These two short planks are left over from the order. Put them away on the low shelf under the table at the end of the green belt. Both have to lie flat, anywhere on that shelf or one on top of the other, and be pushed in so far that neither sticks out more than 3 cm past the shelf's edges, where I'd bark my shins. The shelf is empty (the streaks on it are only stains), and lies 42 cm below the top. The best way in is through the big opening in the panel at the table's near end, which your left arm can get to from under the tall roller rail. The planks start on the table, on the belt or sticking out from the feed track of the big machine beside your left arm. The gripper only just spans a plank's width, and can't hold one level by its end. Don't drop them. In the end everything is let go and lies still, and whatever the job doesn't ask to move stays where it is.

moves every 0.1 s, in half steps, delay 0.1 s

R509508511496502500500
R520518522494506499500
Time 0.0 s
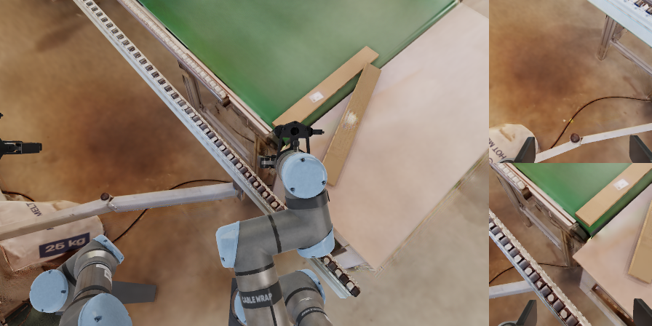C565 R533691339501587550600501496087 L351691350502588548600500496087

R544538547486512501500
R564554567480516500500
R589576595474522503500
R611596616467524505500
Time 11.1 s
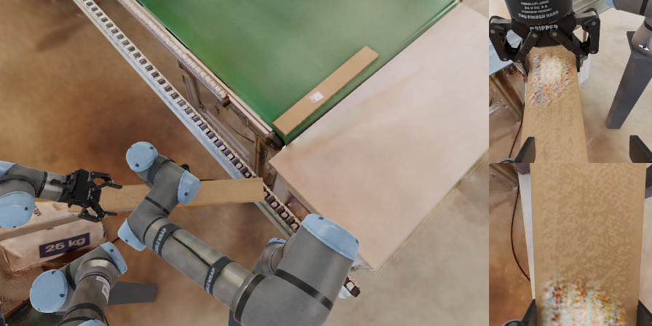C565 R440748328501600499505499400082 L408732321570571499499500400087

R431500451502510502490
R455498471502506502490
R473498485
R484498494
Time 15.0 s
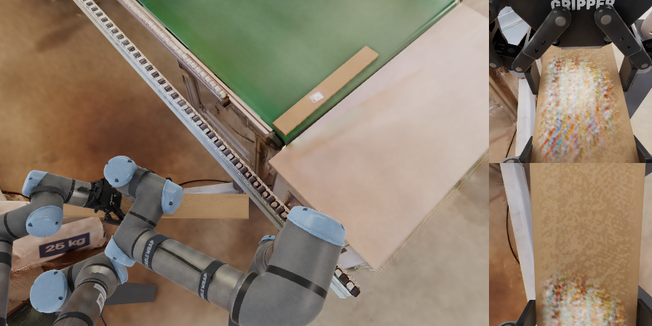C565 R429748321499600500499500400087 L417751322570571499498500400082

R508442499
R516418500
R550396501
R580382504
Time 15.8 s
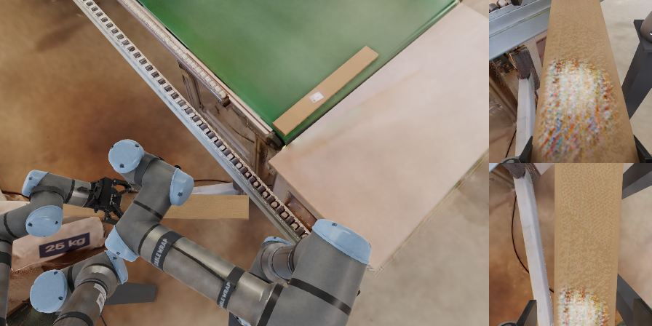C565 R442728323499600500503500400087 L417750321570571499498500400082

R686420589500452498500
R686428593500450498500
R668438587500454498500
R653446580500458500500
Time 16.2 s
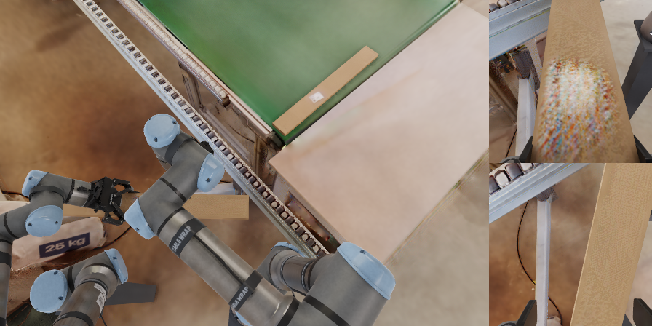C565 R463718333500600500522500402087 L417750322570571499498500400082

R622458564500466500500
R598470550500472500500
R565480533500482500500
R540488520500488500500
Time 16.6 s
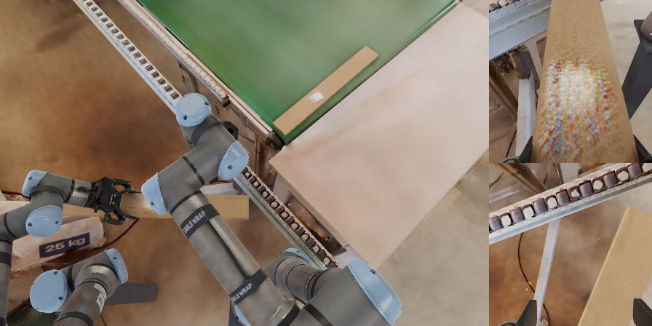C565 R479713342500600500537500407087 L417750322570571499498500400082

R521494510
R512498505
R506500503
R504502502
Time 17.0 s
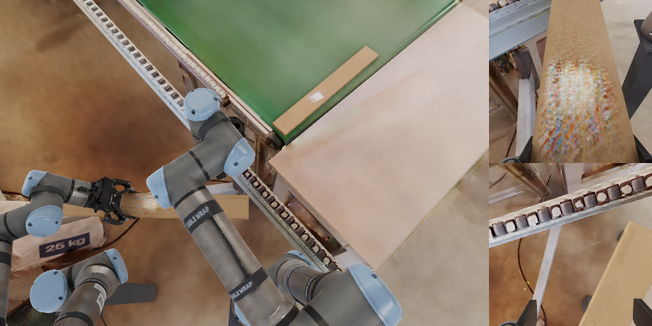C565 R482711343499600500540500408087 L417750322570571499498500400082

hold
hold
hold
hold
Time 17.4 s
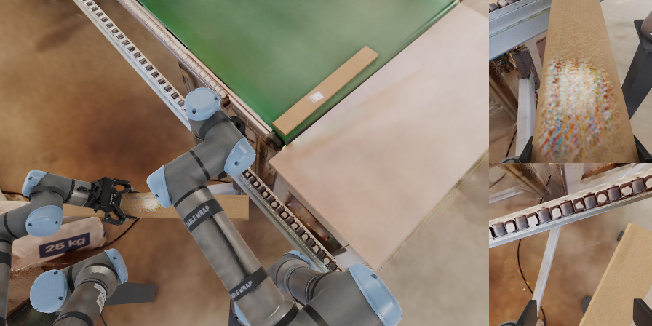C565 R483711344500600500541500409087 L417750322570571499498500400082

hold
L506512499500504502490
L512524499500506504490
L526548497499514508490
L537570496501518512490
L553598495500524516490
L567620495502526518490
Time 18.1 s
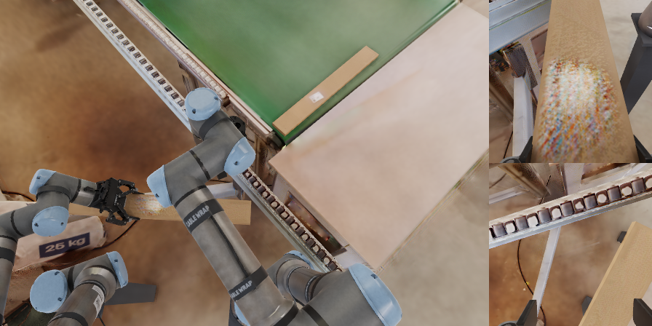C565 R483712344500600500540500409087 L419755322568573495493500400082

L581636494502526520490
L589644493502524520490
L597648492502520520490
L601648492502514520490
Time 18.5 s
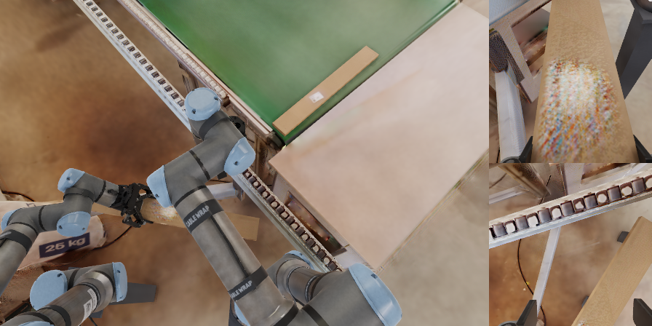C565 R483712344500600500540500409087 L428771321561578489483500402082

L607648491500508518490
L609648491500502516490
L613648491501496512490
L617650492501490510490
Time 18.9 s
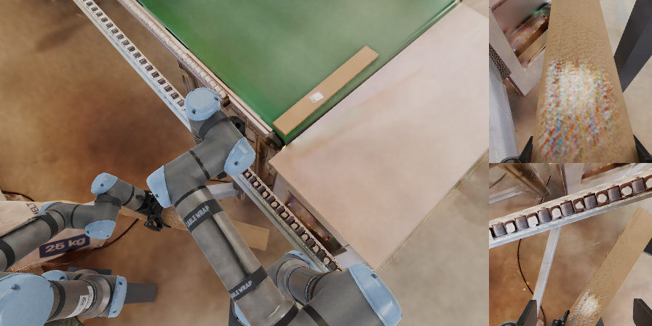C565 R483712344500600500540500409087 L441788321554583487479498402082

L622652490501484508490
L628656491501480506490
L636662491502474504490
L642670490502468502490
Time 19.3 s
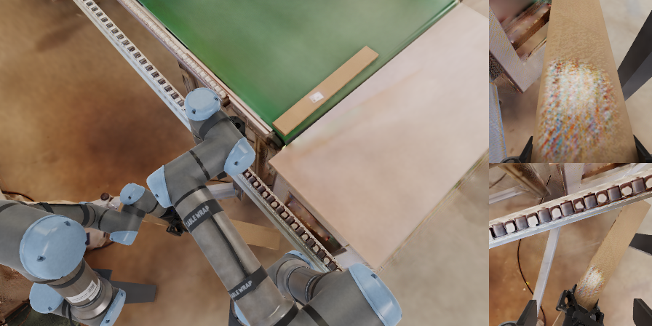C565 R483712344500600500540500409087 L455807320552585490484498401082

L650678491502464498490
L654682489503460494490
L658686490505456490490
L660688490505454488490
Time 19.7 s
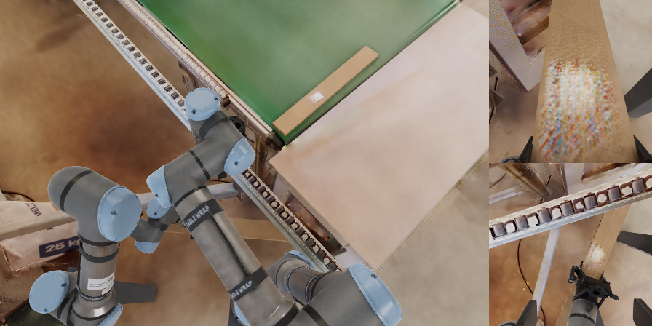C565 R483712344500600500540500409087 L473827320552585498499498400082

L660688492508452485490
L662686492508452483490
L663684498508452481490
L665680500508452479490
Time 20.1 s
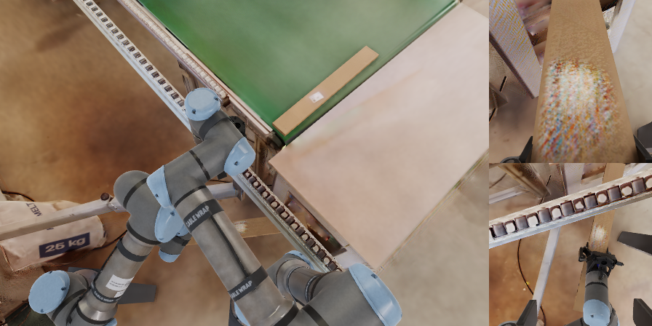C565 R483712344500600500540500409087 L492850320556582511518501402082

L670676509508452477490
L673672517508452477490
L678664530508454477490
L681656540508456479490
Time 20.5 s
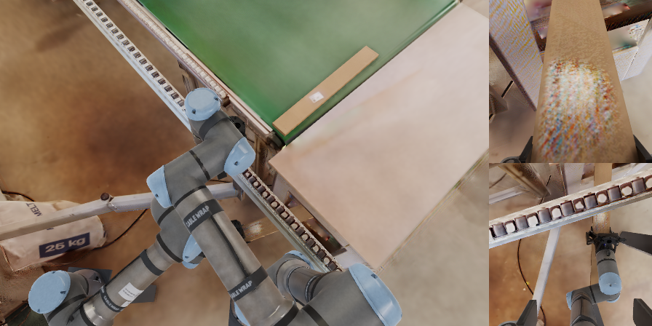C565 R483712344500600500540500409087 L512872321559577525538501407082

L683640556508462483490
L684626569505466486490
L671598577503474492490
L659572582501482494490
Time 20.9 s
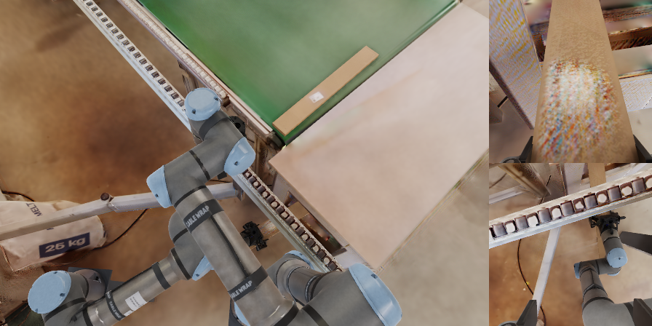C565 R483712344500600500540500409087 L534890328559572537553501415082

L627544573500490498490
L602524562
L568512543
L541504528
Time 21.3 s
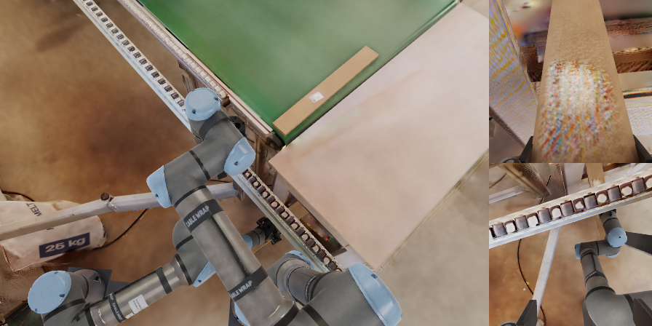C565 R483712344500600500540500409087 L551897336558571540557500418082

L523502514
L511500507
L506500505
L504500502
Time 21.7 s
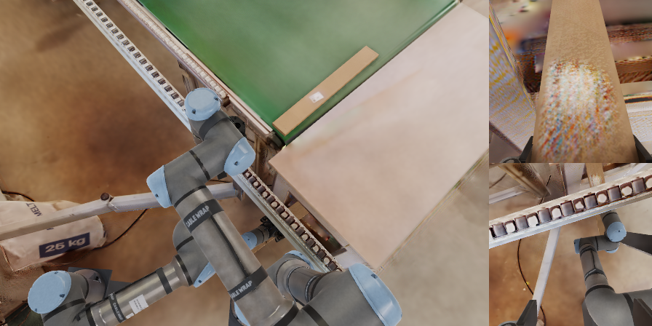C565 R483712344500600500540500409087 L554897339558571541558500418082

hold
hold
hold
hold
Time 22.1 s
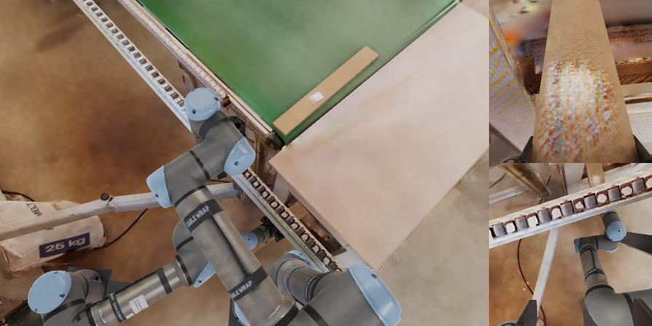C565 R483712344500600500540500409087 L555897339558571541558500418082

hold
L509502507
L521506514
L541514528
L558520540500500498490
L570524547
L573526550
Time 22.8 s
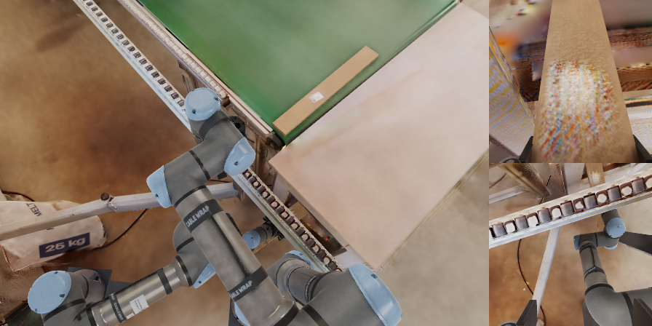C565 R483712344500600500540500409087 L559899342558571541558500418082

L564522545
L553518537
L537512528
L528508523
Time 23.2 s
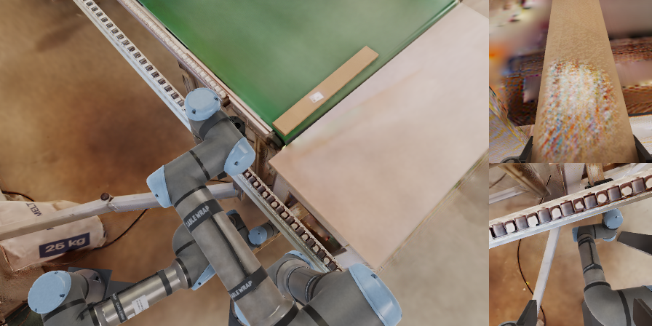C565 R483712344500600500540500409087 L567902347558570541558500418082

L522506518
L519506516
L515506514
L513506513
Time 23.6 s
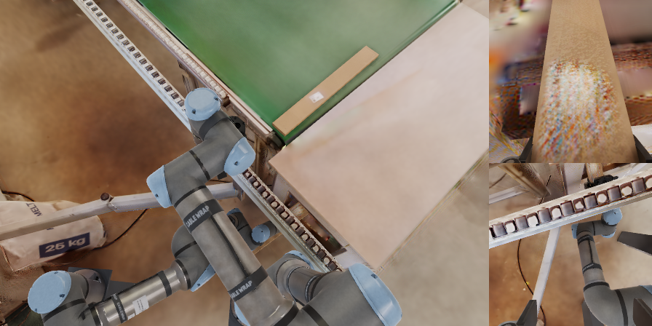C565 R483712344500600500540500409087 L570903349558570541558500418082

L511504511
L511504509
L507504507
L504504504
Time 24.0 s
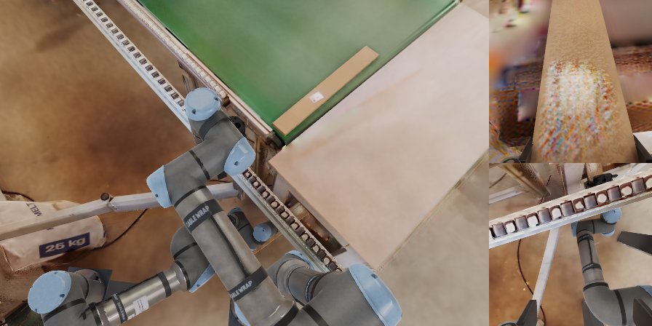C565 R483712344500600500540500409087 L572903350558570541558500418082

L502502504502500500514
L500502502502500500505
L500500502500500500505
L500500502500500500505
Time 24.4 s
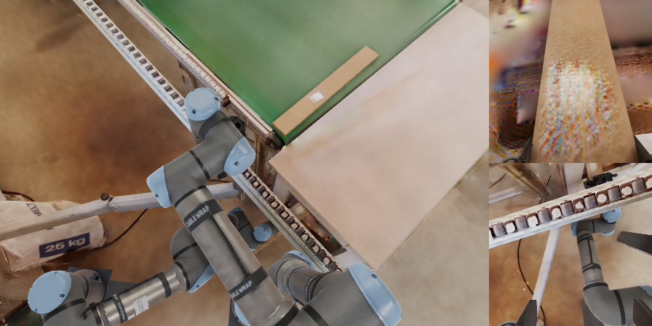C565 R483712344500600500540500409087 L572903351558570541558500418082

L500500500500500500505
hold
hold
R511504511500500498500 L496498498
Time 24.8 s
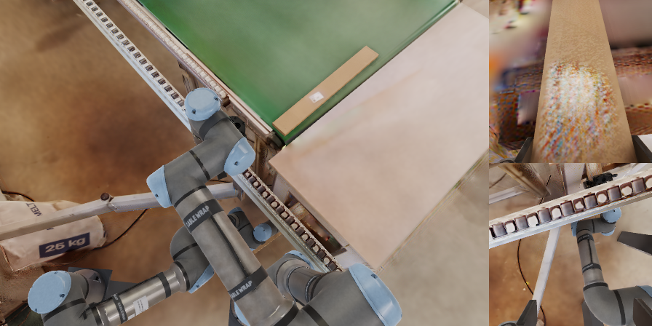C565 R483712344500600500540500409087 L572903351558570542558500418087

R520510524 L494494497
R543522551501500494500 L489488493
R561534574501500492500 L487478491
R588548605501500488500 L481472486
R610560628501498486500 L476468483
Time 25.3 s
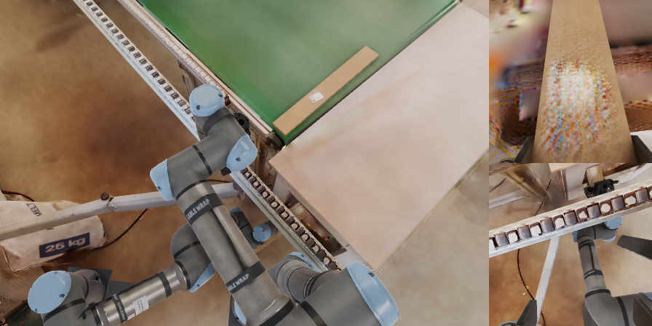C565 R487714348502600500540499409087 L571903350558570541558500418087

R628570647502496484500 L468460477
R639576659504496484500 L463454472
R646580665504494484500 L444448458
R650582670504492484500 L427442446
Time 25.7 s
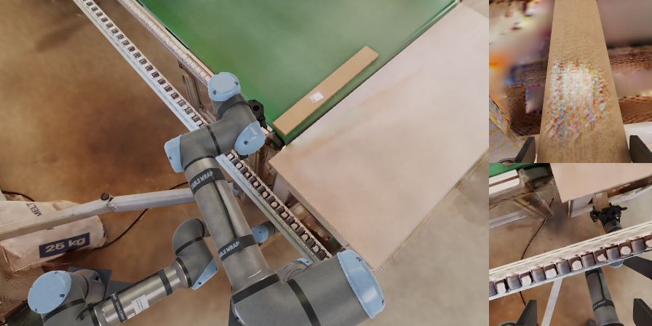C565 R501722365508600501541497409087 L567899348558570541558500418087

R654584672504492484500 L401452428500500502460
R654584672504490484500 L378464413498500502460
R656586672506490484500 L352476395498500504460
R656586670505488486500 L335486383
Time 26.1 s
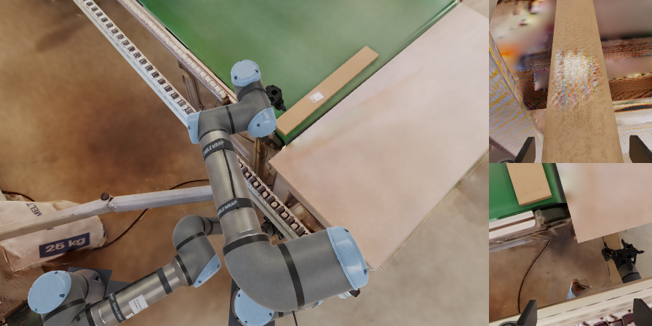C565 R519731386514599503544496410087 L557893340558570541558500418081

R656586670505488486500 L322490374496500504468
R656586670507486487500 L314492369495500506482
R656588670507486487500 L314492369495500506500
R658588669510486485500 L318492369495500506500
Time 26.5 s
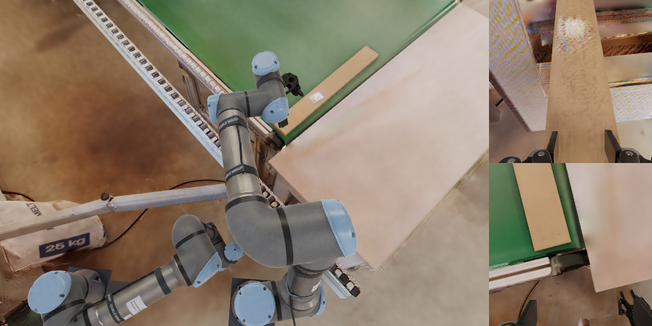C565 R537742406519598506549496413087 L536893325557572540558500418046

R658588669510484485500 L335496383
R658588669512484485500 L354498395
R658588669512484485500 L386518418
R658590667514484485500 L414536439500498502500
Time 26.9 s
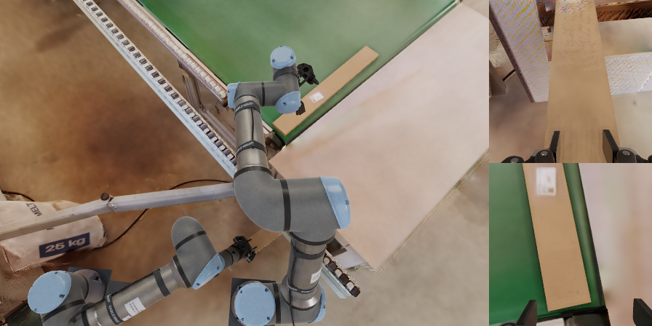C565 R556752427524596511554496416087 L516892311555574539557500418043

R658590667514484483500 L444554460
R658590667516482483500 L466560477
R657590662518482482500 L481548486
R655590660518482482500 L491532493
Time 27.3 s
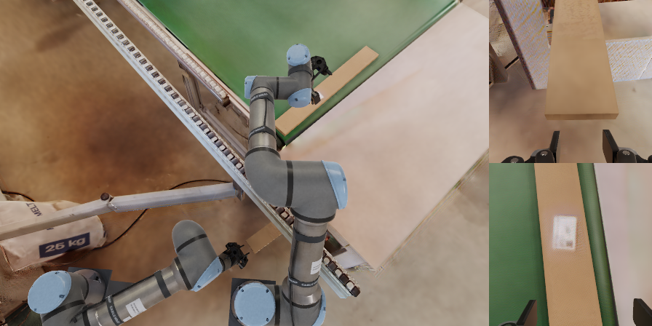C565 R574762447529594519559497420087 L508897305555574539558500419043

R640582645518482482500 L496518496
R628576631518484484500 L498510498
R604562603516488485500 L498504498
R582550581513490489500
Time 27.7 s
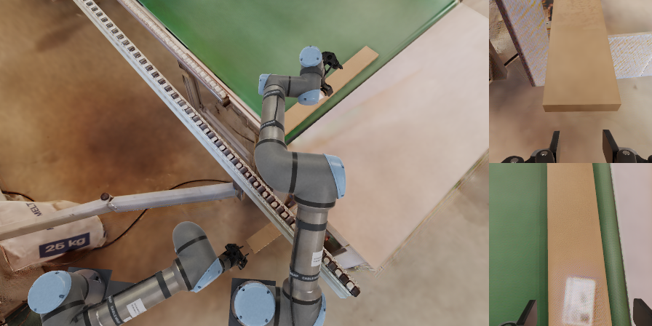C565 R591772465534590528565499424087 L507900305554574539558500419043

R555534554509494493500
R535522532507496495500
R520512518
R511506509
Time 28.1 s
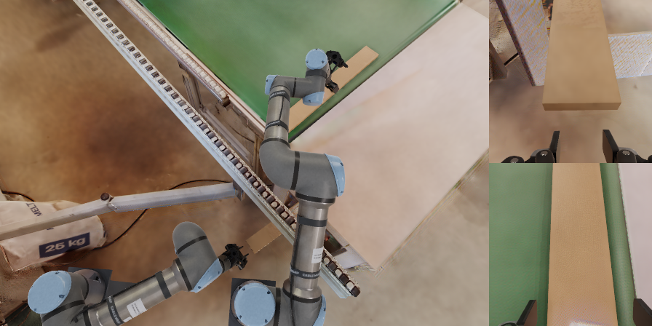C565 R599777473536587533567500426087 L507901305554574539558500419043

R506504505
R504504502
hold
hold
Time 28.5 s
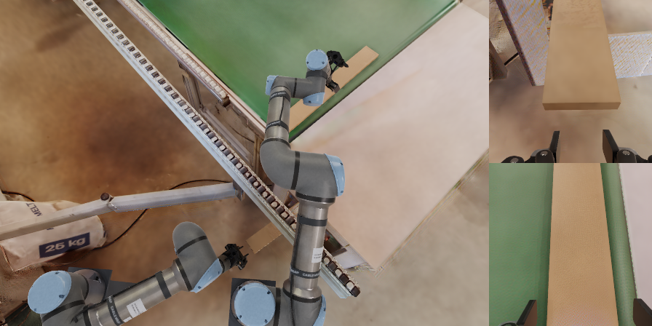C565 R600777474537586534568500426087 L507901304554574539558500419043

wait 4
R504510504 L511500507
R509522509 L523500514
R518540518 L536502524
R524554524498498502500 L545500531
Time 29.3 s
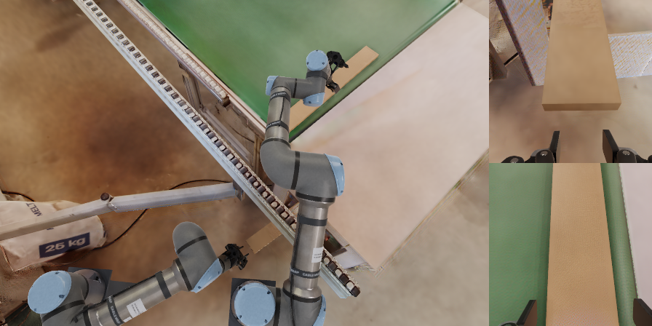C565 R601778474537586534568500426087 L508901305554574539558500419043

R524556524 L556500540
R522554522 L566498547
R520548518 L588498563
R519544516 L609498577
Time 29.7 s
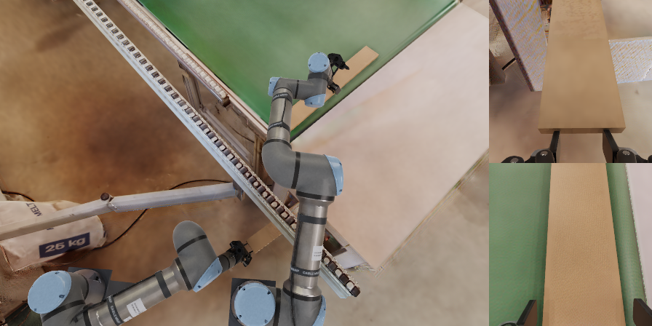C565 R603785477537587534568500427087 L514901309554574539558500419043

R517540516 L628498591
R515538514 L641496600
R511530511 L648496605
R507520507 L650498609
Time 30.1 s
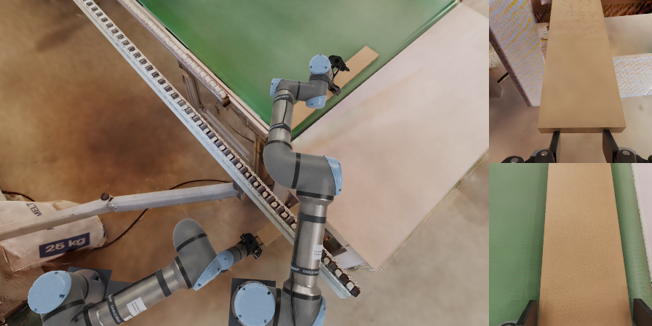C565 R606789479536587534568500427087 L528901319554574539558500419043

R504512504500500500460 L650500609
R502506502500500500460 L652500610
R500504500500500500460 L652500610
L650500607
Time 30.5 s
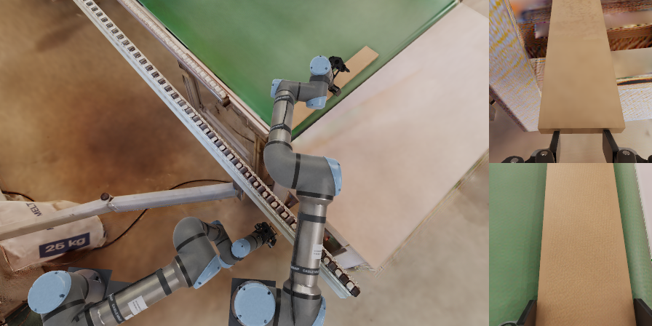C565 R606791480536587534568500427084 L547901332554574539558500419043

R500484498500500500460 L635500598
R500468498500500500460 L618500586
R499432490500500500460 L592500567
R498398484 L569500551
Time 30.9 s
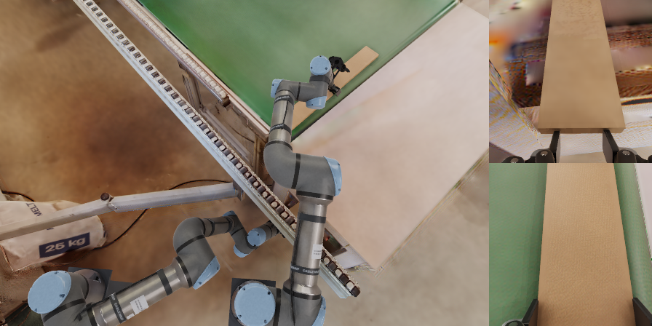C565 R606791480536587533568500427082 L564901344554574539558500419043

R495370469 L549500537
R492360457 L535500528
R490374455 L522500518
R492390457 L513502511
